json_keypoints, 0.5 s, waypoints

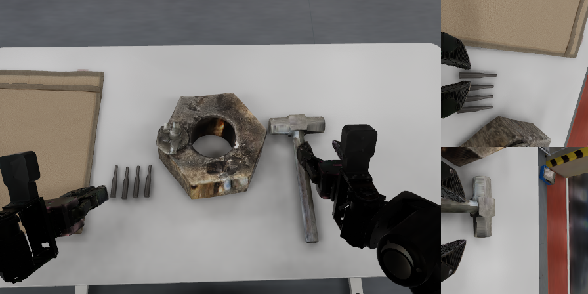R 512 -239 85, 79 1 -61, 1 -100 -1, 54. L 419 229 67, 60 -24 -76, 0 -95 30, 18. Camera 149 -4 864, 42 -3 -91, -2 -100 2
{"right": {"points": [416.6, -240.4, 158.3, 511.4, -202.0, 85.5, 512.2, -275.5, 85.0]}, "left": {"points": [347.2, 258.0, 159.1, 419.2, 211.2, 73.1, 419.0, 247.7, 61.6]}}

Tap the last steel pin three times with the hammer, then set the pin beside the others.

{"right": {"points": [416.8, -241.6, 158.4, 511.7, -202.9, 85.6, 512.4, -278.0, 85.2]}, "left": {"points": [350.4, 255.1, 164.7, 423.8, 207.4, 80.5, 424.0, 243.4, 68.8]}}
